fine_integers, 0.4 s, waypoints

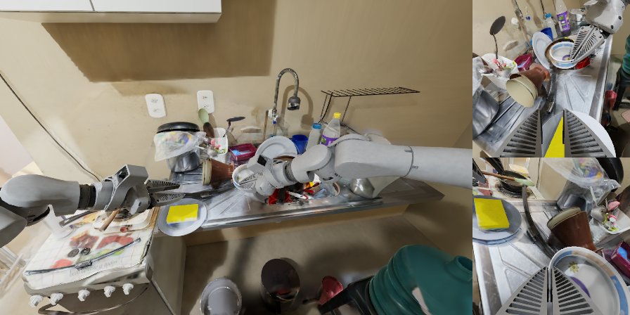R 560 6 97, 48 58 -66, 87 -36 33, 4. L 490 228 139, 60 -58 -55, -79 -54 -30, 35. Base. Camera 53 26 567, 83 0 -55, -1 -100 -1
55981,558,9716,-21392,-16689,-12050,406,49031,22767,13925,22005,-13979,13842,3496,0,0,0

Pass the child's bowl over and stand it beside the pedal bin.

56152,640,9979,-21380,-16687,-12154,0,53030,12613,14230,21344,-12991,12752,3684,0,0,1
